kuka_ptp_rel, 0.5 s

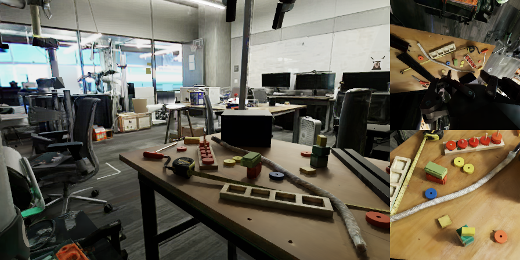R joints 3 -34 -19 -138 11 113 -26, 409 -61 343, 20 31 -93, -19 94 27, 80. Camera 56 -320 248, 63 75 -20, 76 -65 -2

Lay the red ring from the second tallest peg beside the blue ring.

PTP_REL {A1 3.55, A2 4.53, A3 3.02, A4 -0.70, A5 0.25, A6 4.49, A7 -1.21}
GRIP(50.7)
